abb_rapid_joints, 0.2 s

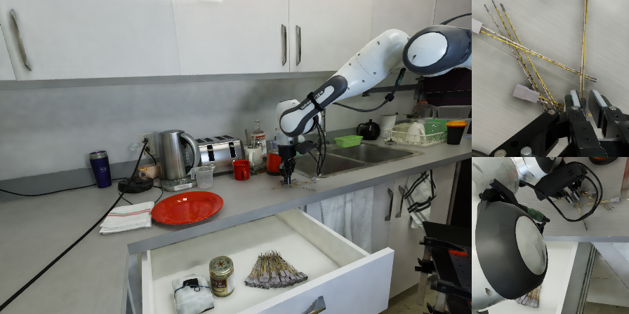R joints -17 37 0 -90 0 128 -10, 671 -200 23, -1 1 -100, 12 99 0, 17. Camera 368 707 383, 51 -83 -24, -86 -51 -7
MoveAbsJ [-17.0,36.8,0.2,-90.3,-0.1,127.7,-9.5], vmax, fine, tool0;
g_MoveTo 17.1;

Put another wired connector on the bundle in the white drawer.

MoveAbsJ [-16.8,36.9,0.0,-90.8,-0.4,128.6,-9.3], vmax, fine, tool0;
g_MoveTo 7.8;
